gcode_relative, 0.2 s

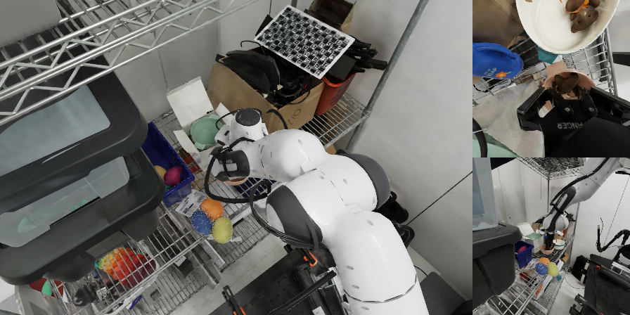R 690 -122 28, 12 0 -99, -94 33 -11, 45. Camera 181 236 1098, 44 -30 -85, -56 -83 1

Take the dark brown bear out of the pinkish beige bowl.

G91 G1 X0.6 Y6.0 Z32.0 A0.0 B0.0 C0.0 S24.5
